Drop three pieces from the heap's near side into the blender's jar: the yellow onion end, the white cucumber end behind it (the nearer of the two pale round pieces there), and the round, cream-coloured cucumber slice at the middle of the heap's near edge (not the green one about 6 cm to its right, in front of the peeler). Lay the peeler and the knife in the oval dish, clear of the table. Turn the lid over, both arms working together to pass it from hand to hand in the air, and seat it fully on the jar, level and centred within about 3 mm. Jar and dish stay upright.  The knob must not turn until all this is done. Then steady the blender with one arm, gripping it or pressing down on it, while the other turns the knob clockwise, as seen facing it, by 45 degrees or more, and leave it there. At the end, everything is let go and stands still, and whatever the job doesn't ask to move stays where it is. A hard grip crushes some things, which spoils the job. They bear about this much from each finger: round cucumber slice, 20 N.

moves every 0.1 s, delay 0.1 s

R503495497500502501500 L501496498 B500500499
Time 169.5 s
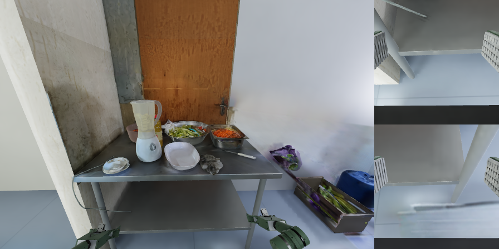C518 R604696392499570571600501500087e612645254 L391703379496566575600505501085e390648238 E500519

R506491494500503501500 L502492496502500500500
R506489494499503501500e517497499 L502491495
R506489494499504502500e523496500 L502492494501500499500
R508489494500504501500 L503492496502500499500
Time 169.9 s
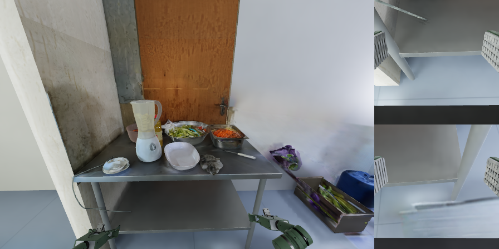C518 R606691389501571571600504495087e616645253 L392700378497564577600504501085e391648236 E500519

R507490494500504501500 L502493495
R504493496e512497500 L502495496
R504492496500502501500e515496500 L502494497501500500500
R507490494499503501500 L502492496502500500500
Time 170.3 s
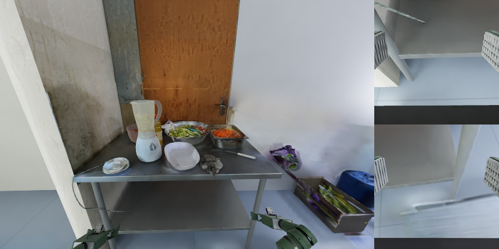C518 R609687387503571570599505490087e620644253 L392697376497563578600504501085e391648233 E500519

R507489494499504502500 L502492495502501500500
R507489494500504502500 L502492495
R506489494500504501500 L502492495502500500500
R506490494500504501500 L503491495
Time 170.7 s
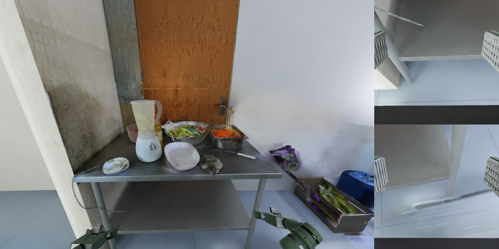C518 R611683384506572569599507484087e621644252 L393693374497560580600504500085e391648230 E500519

R504493497e504499500 L502495496
R504493496499502502500e505499500 L501494497501500499500
R506490494499503502500 L502492496502500499500
R507488494500504501500 L502492495
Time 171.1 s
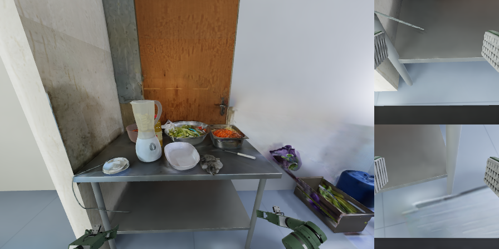C518 R613679382506572569598510481087e622644252 L394690372498559581600503501085e392647227 E500519

R507489494500504501500 L502492495502500500500
R506489494500504502500 L502491495
R506489494500504502500 L503492494501500500500
R504493496 L502494497
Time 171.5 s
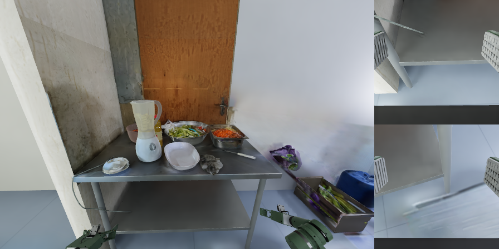C518 R616675379509573568596512475087e621644253 L395686370498557582600503501085e393647224 E500519

R505493496500503501500 L502495497501500500500
R507491493499504502500 L502493496502501500500
R507490493499504502500 L502492495
R507489494500504502500 L502491495
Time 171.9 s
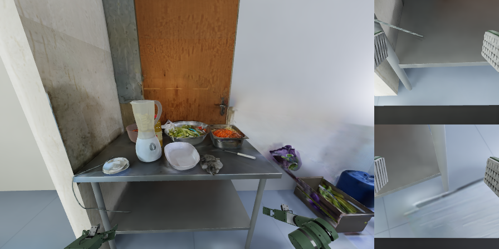C518 R618671377511574567594513470087e621644253 L396683369499556583600503500085e393647221 E500519

R507489493500504502500 L503491495501500499500
R508490493500504502500 L503492495502501499500
R505493496500503501500 L502495497
R505494495499503501500 L502495497
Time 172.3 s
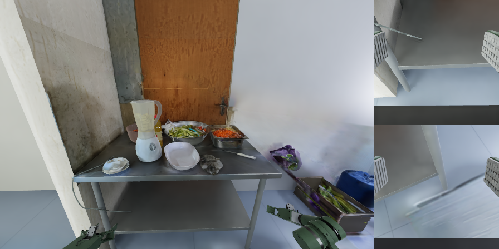C518 R621668374513574566592516465087e621644254 L397680367500554584600502499085e393646219 E500519

R507492493499504502500 L503492496
R508490493500505502500 L503491495501501500500
R507491493500505502500 L503491495
R507491493500505502500 L503492495501501500500
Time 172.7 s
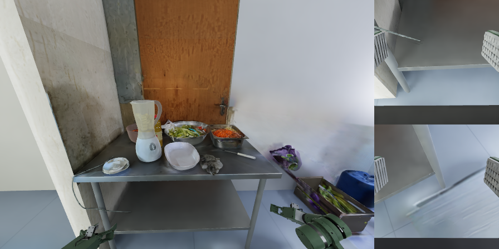C518 R624664371515575564589518458087e620644255 L398677365500553585600502498085e393646218 E500519

R508491493500505502500 L503492496
R505494495500503501500 L502495497
R506494494500503501500 L502494497500501500500
R508493492499505502500 L503492496500502501500
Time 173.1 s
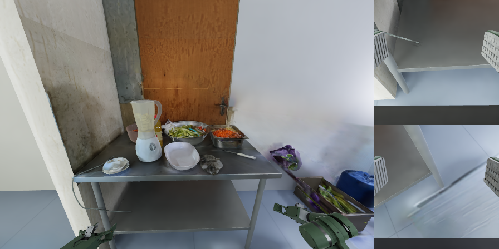C518 R627661368517576563586519453087e619644256 L399674364502553585600502497085e393645216 E500519

R508492492499506503500 L504492496
R508491492500505503500 L504492496500502500500
R508491492500505502500 L504491495e491499499
R509492492499505502500 L503491495500502500500
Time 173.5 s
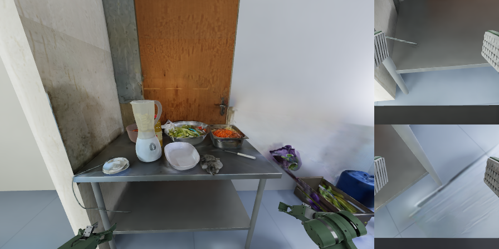C518 R631658365519577561581522446087e619643258 L401670362503553585600503494085e391645216 E500519

R506495495500503501500 L502495497
R505495495500504501500 L502495497
R507494492499505502500 L504492496499502501500
R508491492500505503500 L505491496
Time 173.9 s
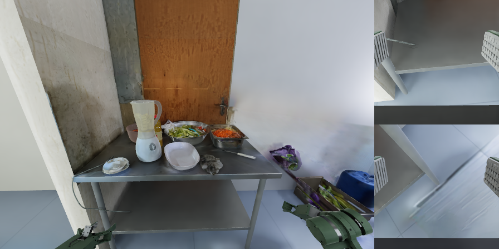C518 R633655362521578559577523441087e618643260 L402668360505554584600503492085e388645216 E500519

R509492492500505502500 L504491497500502500500
R509493492499505502500 L504492496499502500500
R508492492499506503500 L504492496499502501500
R505494495500504502500 L503494498
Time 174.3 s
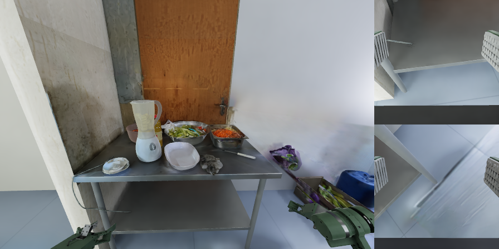C518 R637653359523580556572525435087e618642262 L404665358507555583599503489085e386645217 E500519

R506494495500503501500 L503494498499502500500
R508493492500505502500 L504492496e489499506
R508492492500506502500 L504490497500502501500
R508493492499505502500 L504492496499503501500
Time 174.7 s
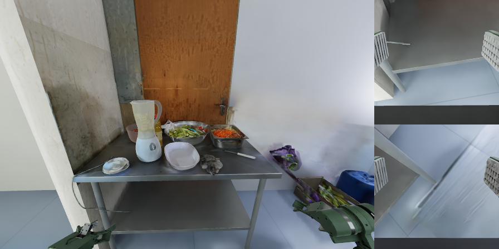C518 R640650355525581554566527430087e618641265 L405661357509556583599504486085e383645219 E500519

R509492492500505502500 L505492496499503500500
R509492492500505502500 L505491497499502500500
R505495495500503502500 L503494498
R506494495500504502500 L503493498500502501500
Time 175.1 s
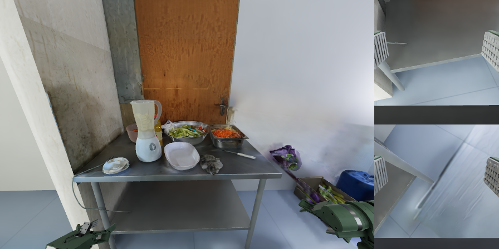C518 R643647352525581552561529426087e618640268 L407658355512557581598504483085e380645221 E500519

R508493492499505502500 L504493497499503501500
R508492492499505502500 L504491497
R508493492500505502500 L504491496499502500500
R509492491500506502500 L505491495499503501500e490484499
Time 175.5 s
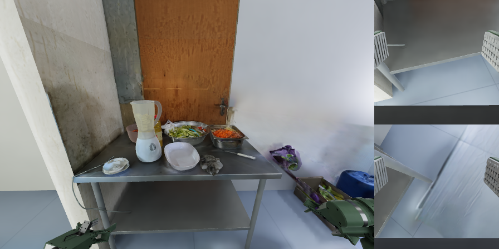C519 R648649349527583549554530421087e620642270 L411659355515558580598504479085e379647224 E500519

R509492490499506502500 L504490496499503501500
R505494494499503502500 L503494497
R505494494500503502500 L503493498499501500500
R508492492500505502500 L504492496499502501500e354413568
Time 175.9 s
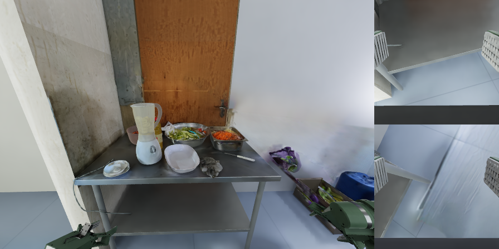C518 R648645346527584547548531418087e617637270 L409656352516560578597505476085e364635228 E500519

R509491491499506502500e502496515 L504490496499502501500e329378597
R509492492499505502500e502497517 L502495491498505504500e361371600
R508492492500505502500e504497515 L496495490498504504500e413383584
R508492492500506502500e506497515 L493494492498503504500e456413559
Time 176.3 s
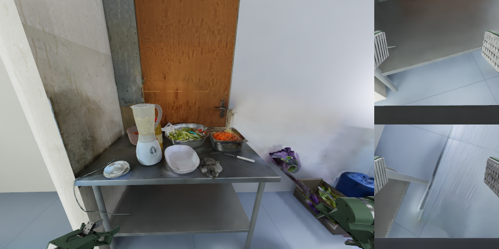C518 R651643342528585544540531414087e618636273 L412654350519561577596503473085e332611248 E500519

R506494494500504502500e505498512 L498494497499503503500
R506494495500503502500e506498513 L502492499
R507493492499504502500e505494509 L504492496499502500500
R508492491499505502500e504492505 L505491496499503500500e496475512
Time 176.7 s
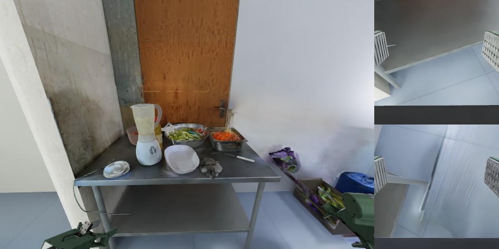C518 R654641339528587541534531411087e619634275 L413651349520563575595505470085e324593259 E500519

R509492492500506502500 L503489498500503501500
R509491492500506502500 L504491496499502501500
R508492491499505502500 L505491496499502501500
R505494494499503502500 L504493497
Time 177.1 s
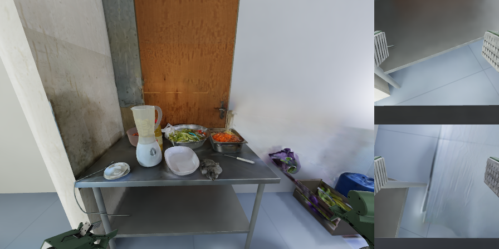C518 R658644336529588538525532409087e620636277 L415653349522564574594507466085e323591263 E500519

R506494494500504502500 L503493497499502500500
R508493492500505502500 L504492496
R508492490499505502500 L504490497499502501500
R508491491499506502500 L505490496498503500500
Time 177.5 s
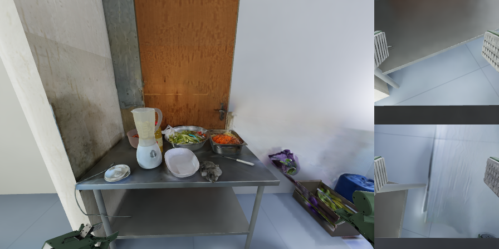C518 R662645333529589536519532407087e621636276 L417654347524565572593507464085e324591262 E500519

R509491491499506502500 L505489496499503500500
R509492491499505502500 L504491496499502501500
R506494494500503502500 L503494497
R505494493500504502500 L504493497499502500500
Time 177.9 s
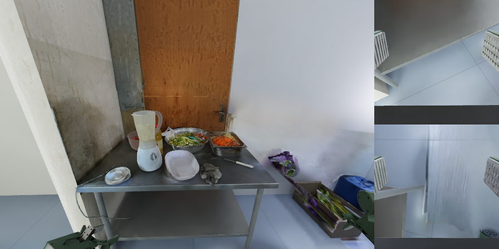C519 R668650327528590533511531406087e625639272 L421659343526566570592506460085e326594260 E500519

R507494492499505502500 L505491496
R509492491499505502500 L504490496499502500500
R509492490500505502500 L505491496499503500500
R509492490500506502500 L504491496499503501500
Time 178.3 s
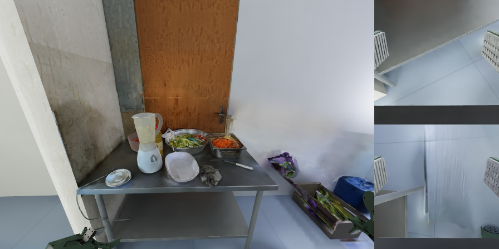C519 R669649325528591530503531405087e623637273 L421658343528567568590506457085e324593261 E500519

R508492491499506502500 L504490496
R505494494499503502500 L503492497499501500500
R506495494499503502492 L504493497499502500500
R508494491499505502492 L505492497499503501500
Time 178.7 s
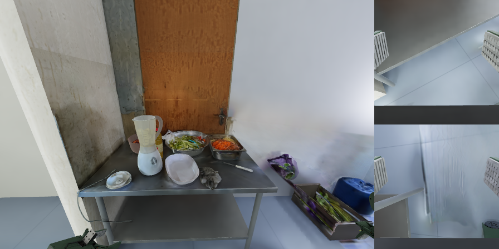C518 R670649321527592527496529405086e622634272 L420656342530569566588506454085e322590262 E500519

R509493490500506502494 L505491496
R509493490500505502500 L505490496499502500500
R508492490499505502500 L505490495498503500500
R509493491499505502500 L504490496
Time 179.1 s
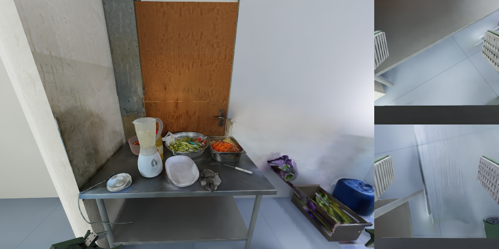C518 R676654320526593525488529405077e626637273 L425660340531570564587506451085e326594261 E500519

R506495494500503501500 L503493498500501500500
R506495493500504501496 L503494497499502500500
R508494491499505502500 L504492496499503501500
R509493490499505503500 L505490497499503501500
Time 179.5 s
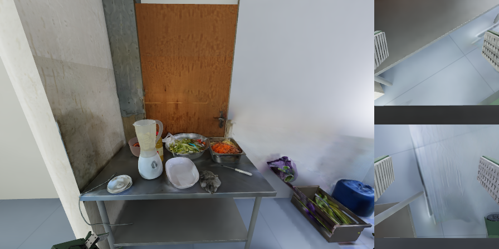C518 R678654317526594522481527406075e626636273 L425660340532571562585506448085e325593263 E500519

R508493490500505502500 L505490496
R509493490500505502500 L504490496499502500500
R509493491499505502500 L505491496498503500500
R506495494499504501500 L503493498
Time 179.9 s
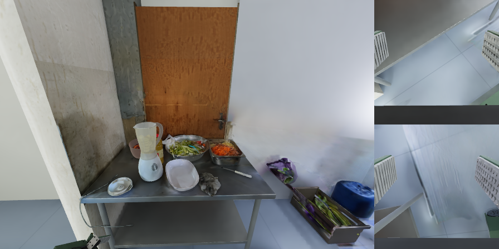C519 R683658312524595520474526407073e628638270 L428663336534573559584505446085e326596260 E500519

R506495493499504502500 L503492498500501501500
R508495491500505502500 L504492496499502501500
R508493491500505502500 L506490495499503500500
R508493491499505502500 L505490496499502500500
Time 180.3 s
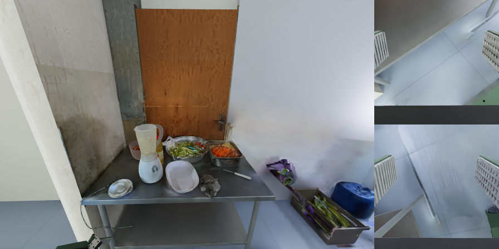C519 R680660307523596518467525409073e624637269 L423663334535574558582506443085e321597260 E500519

R509493490499505502500 L505490496499502500500
R509493490499505503500 L505490496499503501500
R506495493500504502500 L503494497
R505494494500503501490 L503493498499501500500
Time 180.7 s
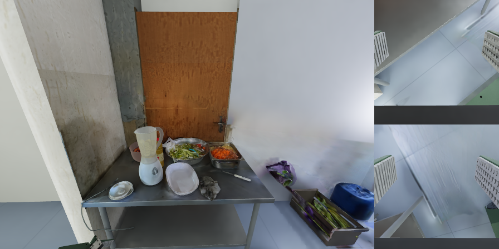C519 R693663300521597515460523411073e635637264 L435665330537575555580505440085e331598259 E500519

R508495492499504502490 L504492497499502500500
R509493490499505502493 L505490497499502500500
R509493490500506502500 L505490496499502500500
R509493490500506502500 L505490496499503500500
